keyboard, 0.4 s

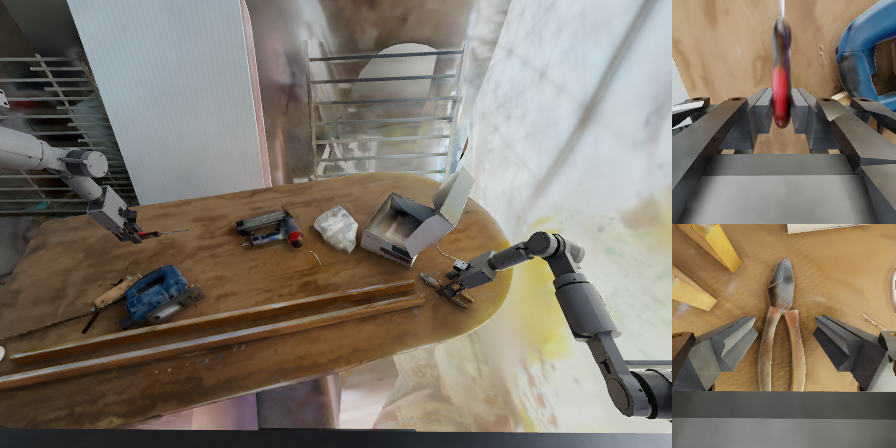R 354 825 521, -33 91 27, 62 0 78, 62. L -661 718 641, -5 98 20, 23 21 -95, 17. Base. Camera 848, 0 72 70, 100 0 0

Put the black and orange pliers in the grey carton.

R> d1 f5 w1 L> x17
